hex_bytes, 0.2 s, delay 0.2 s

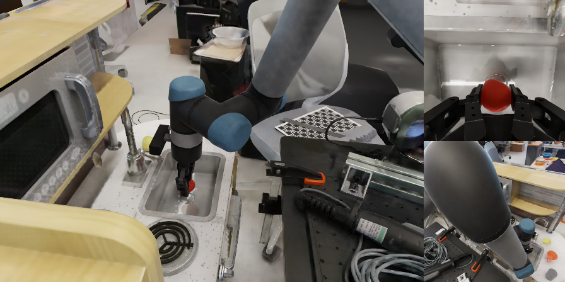R -68 573 570, -5 100 1, 14 0 99, 36. Camera 558, 0 60 80, 100 0 0

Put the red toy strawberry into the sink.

7FC7FF832800800800FEB
